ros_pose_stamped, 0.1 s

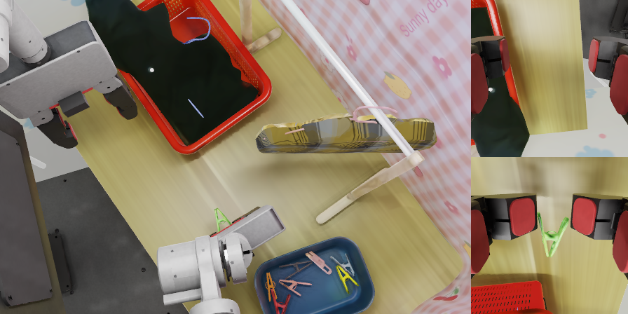R 362 -84 82, 1 13 -99, -97 -23 -4, 15. L 170 192 225, 2 -9 -100, -99 -13 0, 106. Camera 353 -145 1187, 6 19 -98, 96 -29 0
right_pose: {position: {x: 0.3617, y: -0.0841, z: 0.0823}, orientation: {x: -0.784, y: 0.617, z: 0.035, w: 0.055}}
right_gripper: {position: 0.0146}
left_pose: {position: {x: 0.1702, y: 0.1922, z: 0.2246}, orientation: {x: 0.750, y: -0.660, z: 0.035, w: 0.028}}
left_gripper: {position: 0.1060}

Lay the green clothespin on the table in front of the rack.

right_pose: {position: {x: 0.2845, y: -0.0571, z: 0.0733}, orientation: {x: -0.800, y: 0.594, z: 0.062, w: 0.054}}
right_gripper: {position: 0.0057}
left_pose: {position: {x: 0.1701, y: 0.1922, z: 0.2247}, orientation: {x: 0.750, y: -0.660, z: 0.035, w: 0.028}}
